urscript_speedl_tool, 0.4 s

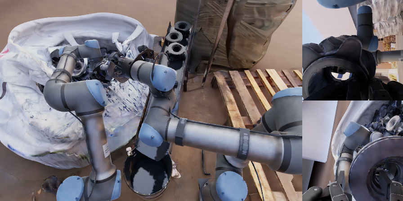R -169 423 555, -67 31 67, 45 89 4, 53. L -170 508 582, 63 -36 -68, 36 92 -15, 11. Camera 1148, -2 78 63, 100 2 0

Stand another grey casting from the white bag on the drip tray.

speedl(in_tool([0.000, 0.001, 0.010, 0.00, 0.00, 0.00]), a=5) # right
rq_move(98) # right
speedl(in_tool([0.000, 0.000, 0.000, 0.00, 0.00, 0.00]), a=5) # left
rq_move(255) # left
